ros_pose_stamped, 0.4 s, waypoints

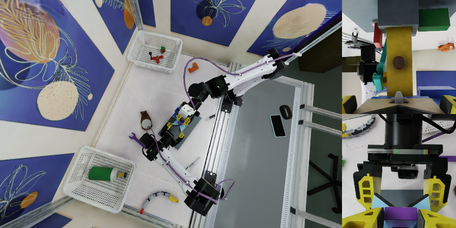R 279 -4 215, 31 83 -47, 93 -36 -2, 25. L 291 30 130, -33 -80 -51, 92 -39 1, 67. Camera 293 115 847, 8 -22 -97, -95 -31 -1
right_pose: {position: {x: 0.2787, y: -0.0042, z: 0.2153}, orientation: {x: -0.710, y: -0.483, z: -0.418, w: 0.297}}
right_gripper: {position: 0.0250}
left_pose: {position: {x: 0.2911, y: 0.0302, z: 0.1295}, orientation: {x: 0.727, y: 0.476, z: -0.410, w: 0.279}}
left_gripper: {position: 0.0670}

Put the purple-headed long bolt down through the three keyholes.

right_pose: {position: {x: 0.2774, y: -0.0046, z: 0.2109}, orientation: {x: -0.743, y: -0.438, z: -0.431, w: 0.266}}
right_gripper: {position: 0.0000}
left_pose: {position: {x: 0.2916, y: 0.0315, z: 0.1290}, orientation: {x: 0.726, y: 0.478, z: -0.409, w: 0.277}}
left_gripper: {position: 0.0259}
